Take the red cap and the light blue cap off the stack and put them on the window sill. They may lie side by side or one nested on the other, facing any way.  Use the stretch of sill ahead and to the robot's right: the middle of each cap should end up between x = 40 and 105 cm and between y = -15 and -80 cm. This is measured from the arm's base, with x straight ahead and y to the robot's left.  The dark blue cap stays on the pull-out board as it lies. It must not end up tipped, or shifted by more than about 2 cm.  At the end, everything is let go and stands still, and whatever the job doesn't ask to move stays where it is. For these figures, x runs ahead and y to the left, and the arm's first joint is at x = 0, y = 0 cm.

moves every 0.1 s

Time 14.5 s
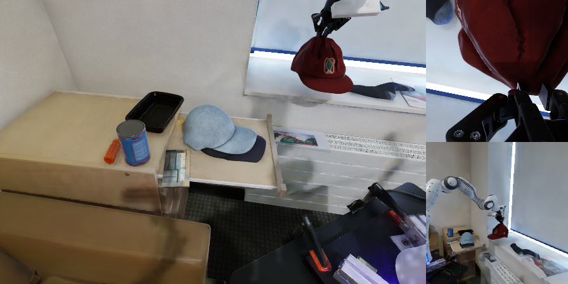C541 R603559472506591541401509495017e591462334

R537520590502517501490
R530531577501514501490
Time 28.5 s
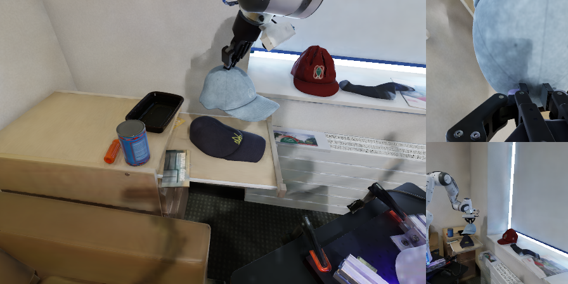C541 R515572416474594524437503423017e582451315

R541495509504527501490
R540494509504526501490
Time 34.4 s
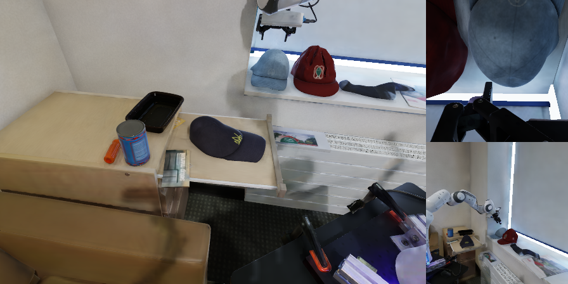C541 R565569492513589543402504521086e576487348

R515465429497504498500
R518477441498504498500
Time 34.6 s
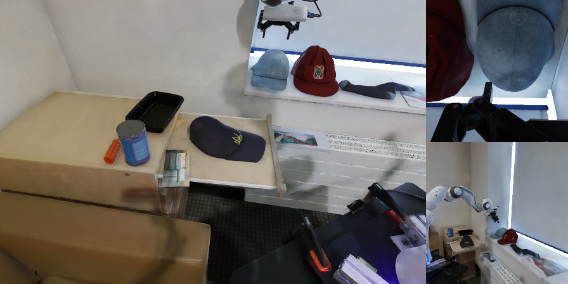C541 R564566483513590541402505521086e575478343

R518478455500503499500
R517479470501503499500
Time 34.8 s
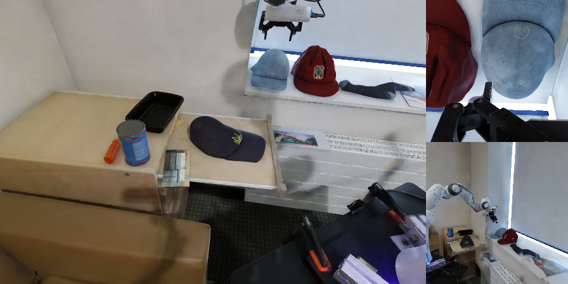C541 R565566478514591539402506520086e575474340

R516479481502503499500
R516480489503504498500
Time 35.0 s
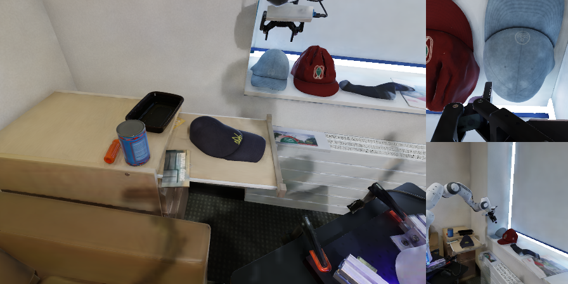C541 R565566475513591539402506520086e576471338

R515481494503504498500
R515481496503504498500
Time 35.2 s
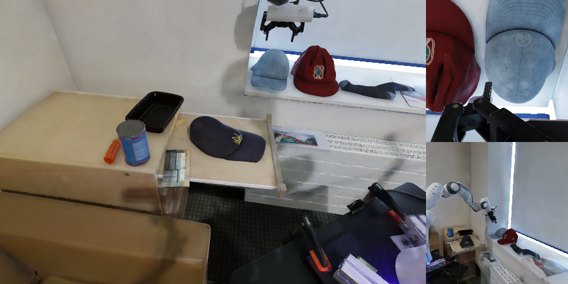C541 R565566474514591539402506521086e576471337

R514481498504503499500
R512482498503503499500
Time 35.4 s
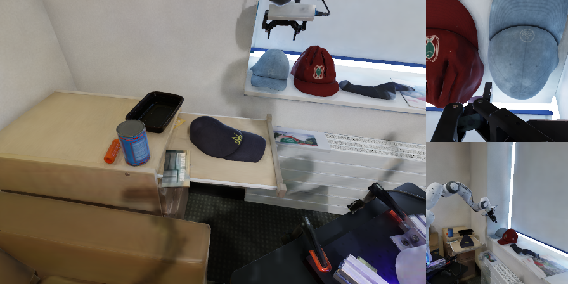C541 R567563475515590540403506522086e576470336

R508487497
R504493497
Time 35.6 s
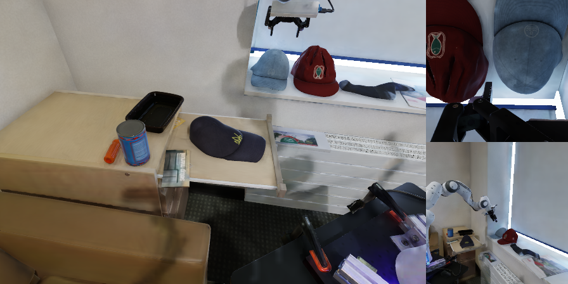C541 R569561474516590541403506523086e576468335

R500499498
R499503500
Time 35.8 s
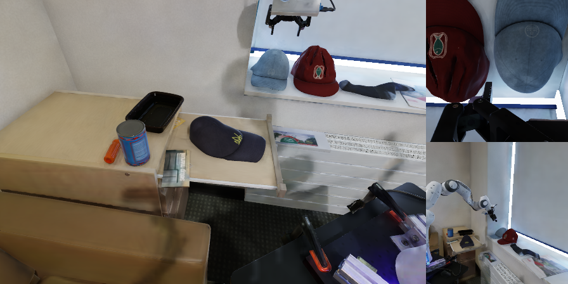C541 R569560473516590541403506524086e577467335

R499503502
R499502503
